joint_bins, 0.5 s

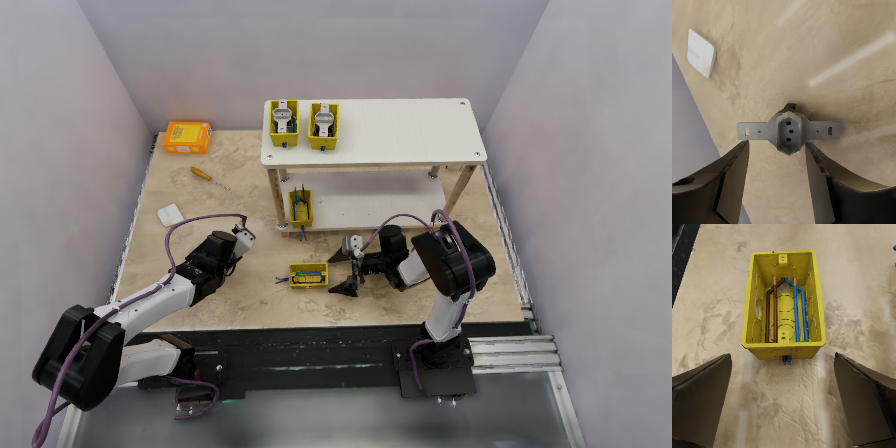R joints 20 102 20 50 -65 -28, 220 -68 40, 2 97 -23, 100 -3 -4, 85. L joints -29 70 27 -9 -32 27, 274 267 69, 71 20 -68, -44 -63 -64, 46. Camera -166 -26 983, 50 -6 -87, -7 -100 3

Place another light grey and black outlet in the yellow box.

138 148 130 159 134 143 254 133 135 122 143 130 132 135
